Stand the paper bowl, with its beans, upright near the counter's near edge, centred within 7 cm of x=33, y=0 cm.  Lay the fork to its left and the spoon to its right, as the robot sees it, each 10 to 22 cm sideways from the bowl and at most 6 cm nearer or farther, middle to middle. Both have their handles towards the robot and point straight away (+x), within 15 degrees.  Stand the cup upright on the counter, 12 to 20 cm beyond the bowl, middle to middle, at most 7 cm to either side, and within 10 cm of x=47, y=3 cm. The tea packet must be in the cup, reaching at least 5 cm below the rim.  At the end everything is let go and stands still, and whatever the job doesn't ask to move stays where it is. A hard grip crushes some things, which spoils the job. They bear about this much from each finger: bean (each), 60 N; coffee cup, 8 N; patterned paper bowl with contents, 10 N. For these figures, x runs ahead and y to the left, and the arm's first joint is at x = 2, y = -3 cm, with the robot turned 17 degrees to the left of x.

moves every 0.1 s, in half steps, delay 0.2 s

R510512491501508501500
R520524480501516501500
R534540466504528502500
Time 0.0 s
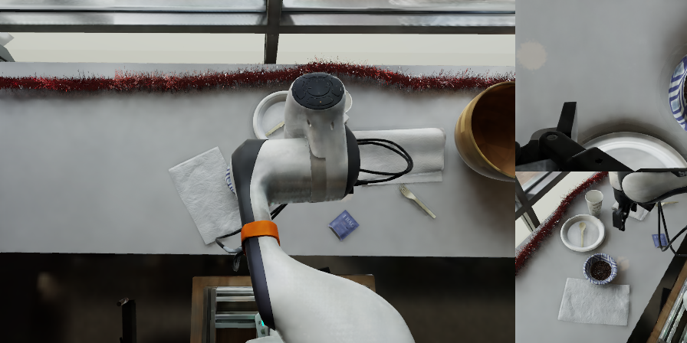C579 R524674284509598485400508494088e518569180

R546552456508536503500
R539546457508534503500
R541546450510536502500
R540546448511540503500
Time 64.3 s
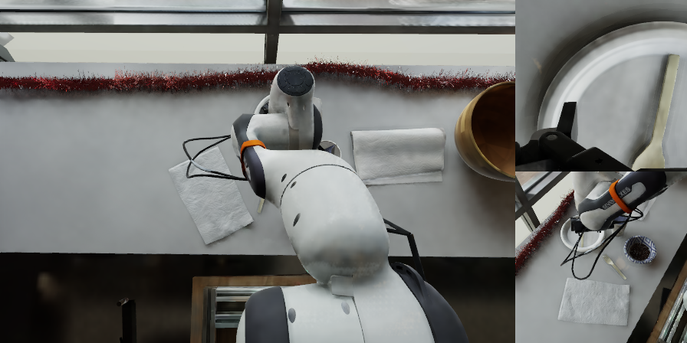C579 R514711323499600501431498572088e519578224

R507524550495514497500
R506524543495512497500
R505522539495510497500
R505522536495510497500
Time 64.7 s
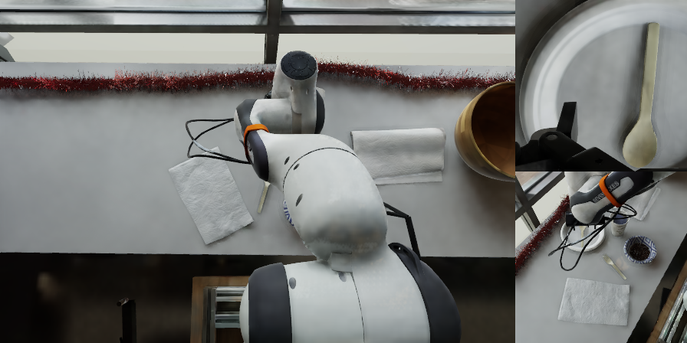C579 R515711330498600501437498578088e519581229

R505522533495510497500
R505522533495510497500
R504522529495508497500
R503524524495506497500
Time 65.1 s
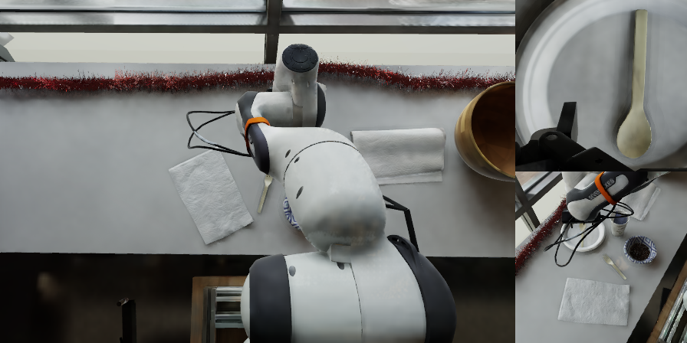C579 R516711333498600501440498580088e520583231

R502524517495504497500
R502524514
R501524513
R501524513
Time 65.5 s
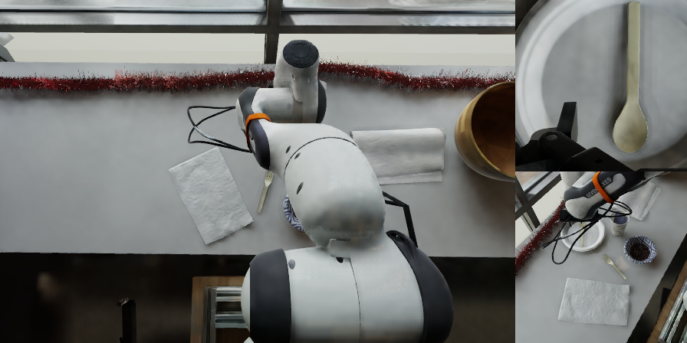C579 R516711335498600501442498581088e520584233

R499522511
R501516510
R503508506
R501500501
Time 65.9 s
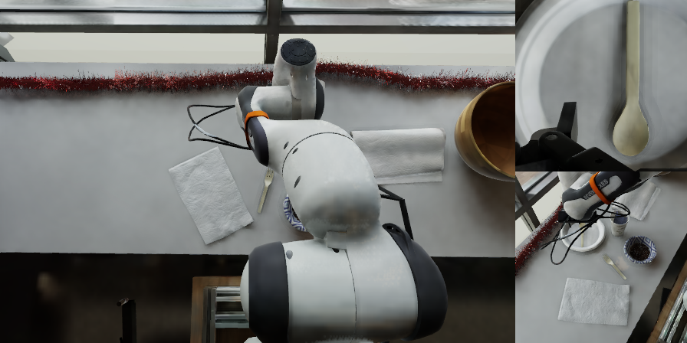C579 R516713336499600499443500582088e519585235

R501496499
R500494497
R499496496
R499496496
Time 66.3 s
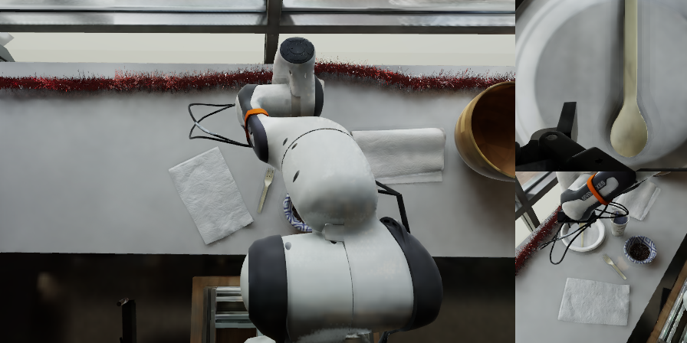C579 R516714337500600499443501582088e519586236

R500496494
R500496494
R500496494
R500496494
R500496494
R504510499501500501460
R510524502501500501460
R517546507501500501460
R519562512501498501461
R518566517501498501470
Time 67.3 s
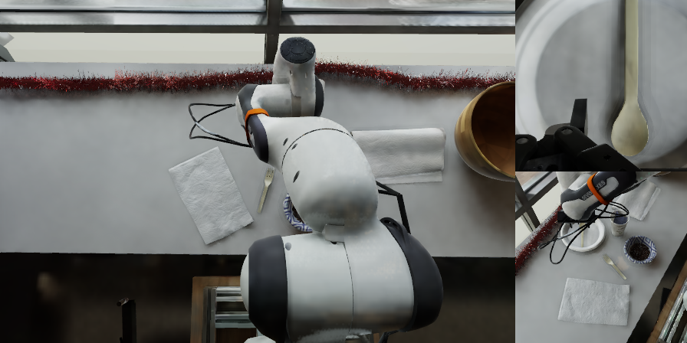C579 R517715337500600498443501582071e519587236

R512566519504498502479
R509560522504496502488
R507552523504496502500
R507546523504496502500
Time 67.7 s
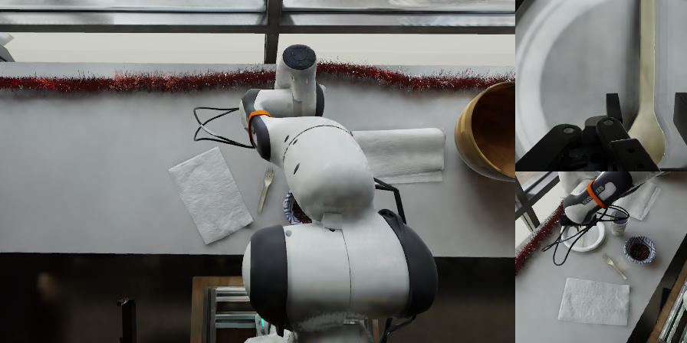C579 R519722336500600497444503583038e520589239

R506538524504496502500
R506536524504496502500
R506534524505496503500
R506536524507496502500
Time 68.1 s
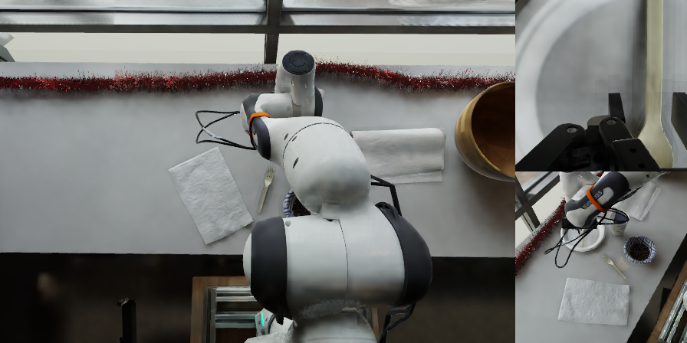C579 R519726335500600496444503583036e520591242

R506534524507496502500
R506530522504496502500
R506524522
R506518522504496502500
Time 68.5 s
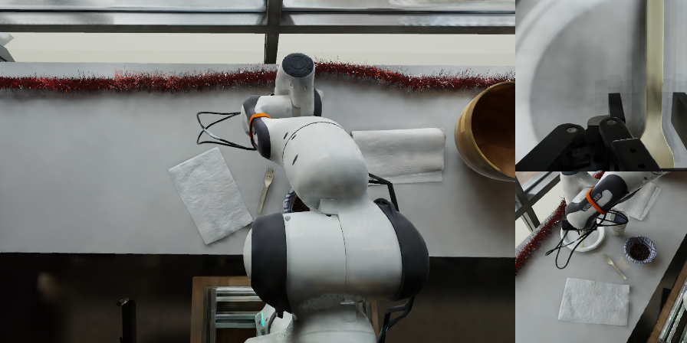C579 R519729336500600497444502583036e520592243

R506516522504496502500
R506516522504496502500
R505516520504496502500
R505516517
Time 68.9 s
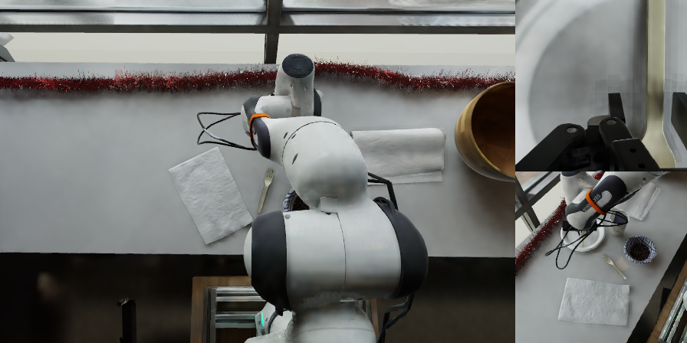C579 R519729336500600497444502583036e520593243

R504514513
R501508507
R498502504
R496496501
